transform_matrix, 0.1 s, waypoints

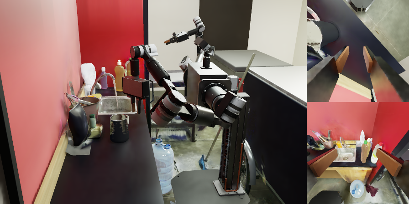R 173 -534 415, 93 2 -36, 2 -100 -1, 74. L 458 397 227, -1 0 -100, -67 74 1, 28. Camera 512 1775 774, -9 -93 -34, -99 10 0
right matrix: 0.357 0.019 0.934 0.173 -0.002 -1.000 0.021 -0.534 0.934 -0.010 -0.357 0.415; gripper: 0.074
left matrix: -0.743 -0.669 -0.011 0.458 -0.669 0.743 0.004 0.397 0.005 0.010 -1.000 0.227; gripper: 0.028

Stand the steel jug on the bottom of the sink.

left matrix: -0.742 -0.670 -0.008 0.430 -0.670 0.742 0.002 0.444 0.005 0.007 -1.000 0.250
